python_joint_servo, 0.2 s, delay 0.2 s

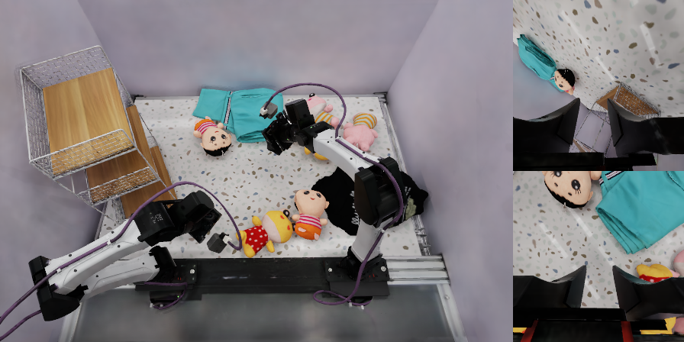R joints 26 106 81 -21 -18 -20, 414 -51 144, 45 58 -68, 80 -60 2, 50. L joints -57 48 45 -61 -13 77, 163 186 167, 43 -24 -87, -64 60 -48, 51. Camera -150 6 980, 47 0 -88, -1 -100 -1
right.servo_j([0.454, 1.843, 1.412, -0.360, -0.321, -0.352])
right.gripper.move(0.050)
left.servo_j([-0.999, 0.837, 0.790, -1.060, -0.235, 1.351])
left.gripper.move(0.051)

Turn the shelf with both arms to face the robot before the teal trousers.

right.servo_j([0.594, 1.774, 1.300, -0.167, -0.276, -0.276])
left.servo_j([-0.693, 0.782, 0.855, -1.190, -0.022, 1.479])
left.gripper.move(0.050)
